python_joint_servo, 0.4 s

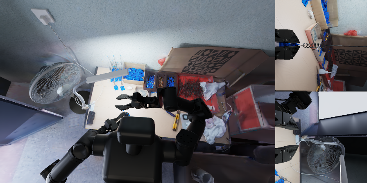R joints -48 -38 41 -144 -85 62 -3, 259 126 302, 3 89 -46, 100 -4 -1, 45. L joints 58 39 -6 -134 9 -6 -10, 227 81 65, 68 -65 -34, -69 -72 0, 8. Camera 37 -10 1157, 34 1 -94, 6 -100 1
right.servo_j([-0.843, -0.659, 0.716, -2.514, -1.476, 1.074, -0.054])
right.gripper.move(0.045)
left.servo_j([1.016, 0.686, -0.103, -2.331, 0.150, -0.105, -0.166])
left.gripper.move(0.008)

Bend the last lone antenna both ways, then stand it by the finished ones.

left.servo_j([1.122, 0.654, 0.048, -2.325, 0.230, -0.165, -0.152])
left.gripper.move(0.000)
